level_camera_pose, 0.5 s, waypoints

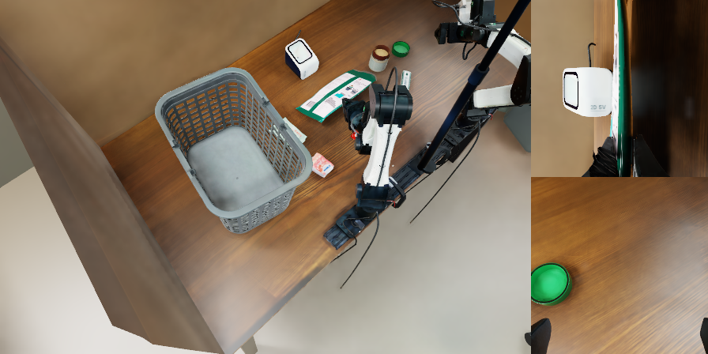R 646 1035 1118, -9 66 75, 99 0 12, 100. L 273 1142 894, -28 29 92, 20 95 -23, 11. Camera 1194, -1 89 46, 100 1 0
R661759529491566575599500512100 L568785473472529592520595477011

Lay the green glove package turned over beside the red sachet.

R661759529491566575599500512101 L568786473472529591521595476006
